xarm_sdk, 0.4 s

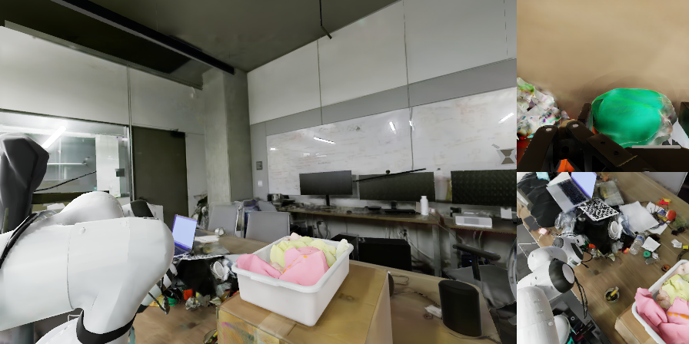R 505 613 13, 49 21 -85, -41 91 -1, 81. Camera -89 -382 616, 81 58 1, 58 -81 -6
arm.set_servo_cartesian([504.7, 613.2, 12.6, -179.1, 32.2, -155.4])
arm.set_gripper_position(781)

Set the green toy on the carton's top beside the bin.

arm.set_servo_cartesian([500.3, 607.3, 13.7, -179.2, 31.6, -155.4])
arm.set_gripper_position(392)
